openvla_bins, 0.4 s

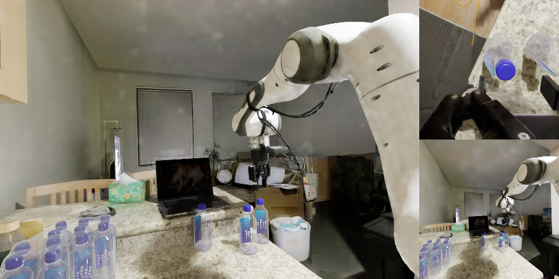R 218 205 875, 4 100 1, -70 3 -71, 66. Camera 439, -3 -100 1

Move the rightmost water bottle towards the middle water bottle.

128 128 129 128 128 128 191
